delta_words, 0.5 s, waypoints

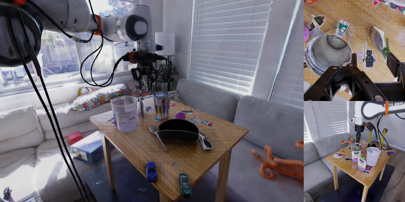R -33 238 743, 2 100 4, -95 1 30, 53. Camera 400, -1 39 92, 100 2 0

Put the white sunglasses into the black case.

R right 139 down 7 near 171 tipaway 10 ccw 14 tipright 2 open 1
